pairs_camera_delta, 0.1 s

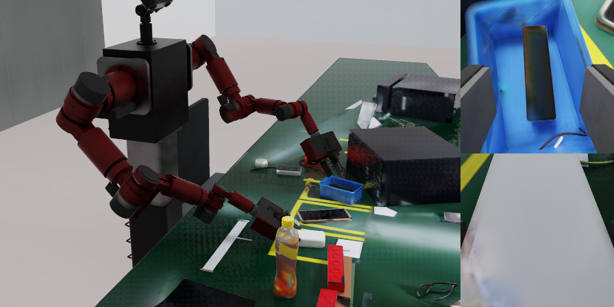R 206 257 1738, 86 51 5, -15 34 -93, 63. L 389 66 2060, 43 88 -21, -76 22 -61, 45. Camera 866, 0 -94 -34

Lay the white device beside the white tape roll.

R: position x=+0 y=+3 z=+2 grip=-40 | L: position x=+0 y=+0 z=+0 rotation rx=+0.1 ry=+0.1 rz=+0.0 grip=+1
